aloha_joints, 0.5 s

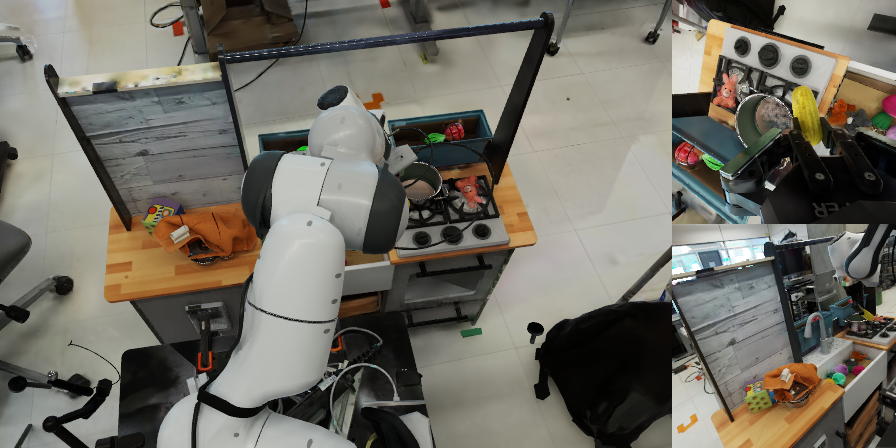R joints -23 51 3 -89 -42 141 -8, 648 -302 168, -2 -41 -91, -36 86 -38, 29. Camera -139 -80 1271, 53 -6 -84, -12 -99 0
[-0.393, 0.893, 0.050, -1.554, -0.739, 2.468, -0.142, 0.32]

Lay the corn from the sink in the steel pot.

[-0.441, 1.009, 0.065, -1.311, -0.657, 2.412, -0.193, 0.00]
